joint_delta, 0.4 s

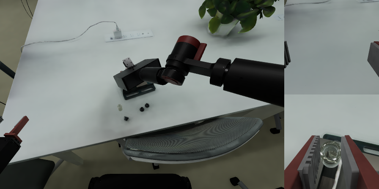R joints -14 110 -23 -30 71 24 36, 610 71 105, 60 45 -66, 60 -80 -1, 18. L joints -49 -88 106 -141 27 34 -19, 390 401 133, 93 -1 -37, -1 -100 -1, 70. Camera 249 14 533, 51 -2 -86, 0 -100 2

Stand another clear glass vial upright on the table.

R508501479499523498295494
